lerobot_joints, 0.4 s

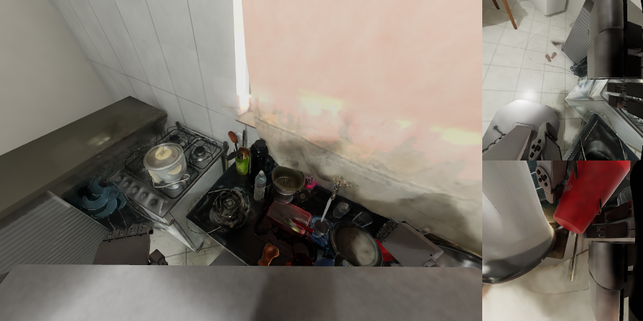R joints 93 -27 5 53 -109 -64 -59, 223 -693 157, 11 -89 -44, -94 5 -34, 51, tips -104 -28 156, -140 -107 142, -104 -113 143, -51 -80 42, -34 -101 42. L joints -29 -87 -43 131 118 -58 106, 139 325 270, -21 12 -97, 51 86 0, 129, tips -106 23 157, -177 161 136, -153 183 138, -46 83 41, -29 103 40. Torso joints 141. Base. Camera 36 1 915, 66 1 -76, 1 -100 -1
{"right_j1.pos": 92.7, "right_j2.pos": -27.0, "right_j3.pos": 5.3, "right_j4.pos": 53.1, "right_j5.pos": -108.7, "right_j6.pos": -63.7, "right_j7.pos": -59.4, "right_grip.pos": 31, "right_thumb_x.pos": -103.7, "right_thumb_y.pos": -27.8, "right_thumb_z.pos": 156.2, "right_index_x.pos": -140.0, "right_index_y.pos": -107.2, "right_index_z.pos": 142.4, "right_middle_x.pos": -104.0, "right_middle_y.pos": -113.5, "right_middle_z.pos": 142.7, "right_ring_x.pos": -51.5, "right_ring_y.pos": -80.1, "right_ring_z.pos": 41.9, "right_little_x.pos": -34.4, "right_little_y.pos": -100.9, "right_little_z.pos": 42.0, "left_j1.pos": -28.9, "left_j2.pos": -86.9, "left_j3.pos": -42.7, "left_j4.pos": 130.6, "left_j5.pos": 118.1, "left_j6.pos": -57.5, "left_j7.pos": 106.1, "left_grip.pos": 77, "left_thumb_x.pos": -106.1, "left_thumb_y.pos": 23.0, "left_thumb_z.pos": 157.4, "left_index_x.pos": -176.7, "left_index_y.pos": 160.9, "left_index_z.pos": 135.9, "left_middle_x.pos": -153.4, "left_middle_y.pos": 182.9, "left_middle_z.pos": 137.7, "left_ring_x.pos": -46.4, "left_ring_y.pos": 83.3, "left_ring_z.pos": 41.0, "left_little_x.pos": -28.5, "left_little_y.pos": 103.4, "left_little_z.pos": 40.0, "t1.pos": 141.5, "forward.pos": 0.0, "left.pos": 0.0, "turn_left.pos": 0.0}

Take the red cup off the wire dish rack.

{"right_j1.pos": 91.5, "right_j2.pos": -24.6, "right_j3.pos": 6.8, "right_j4.pos": 59.3, "right_j5.pos": -107.3, "right_j6.pos": -61.5, "right_j7.pos": -64.4, "right_grip.pos": 24, "right_thumb_x.pos": -103.7, "right_thumb_y.pos": -27.7, "right_thumb_z.pos": 156.2, "right_index_x.pos": -140.1, "right_index_y.pos": -107.2, "right_index_z.pos": 142.5, "right_middle_x.pos": -104.1, "right_middle_y.pos": -113.6, "right_middle_z.pos": 142.8, "right_ring_x.pos": -51.8, "right_ring_y.pos": -80.3, "right_ring_z.pos": 41.1, "right_little_x.pos": -34.5, "right_little_y.pos": -100.9, "right_little_z.pos": 41.8, "left_j1.pos": -28.9, "left_j2.pos": -86.9, "left_j3.pos": -42.7, "left_j4.pos": 130.6, "left_j5.pos": 118.1, "left_j6.pos": -57.5, "left_j7.pos": 106.1, "left_grip.pos": 76, "left_thumb_x.pos": -105.8, "left_thumb_y.pos": 23.6, "left_thumb_z.pos": 157.2, "left_index_x.pos": -176.3, "left_index_y.pos": 160.5, "left_index_z.pos": 136.0, "left_middle_x.pos": -152.9, "left_middle_y.pos": 182.3, "left_middle_z.pos": 138.0, "left_ring_x.pos": -46.7, "left_ring_y.pos": 83.5, "left_ring_z.pos": 40.3, "left_little_x.pos": -28.6, "left_little_y.pos": 103.4, "left_little_z.pos": 40.2, "t1.pos": 141.5, "forward.pos": 0.0, "left.pos": 0.0, "turn_left.pos": 0.0}
